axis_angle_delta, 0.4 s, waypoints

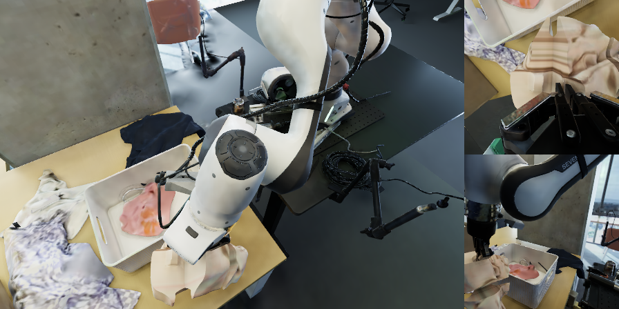R 676 323 304, 31 -5 -95, -90 31 -31, 9. Camera 669 495 868, -28 -53 -80, -88 47 0

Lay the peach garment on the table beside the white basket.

position: 5.7 0.6 -15.6; rotation: -0.16 -0.21 0.96 22.7; gripper: 0.0
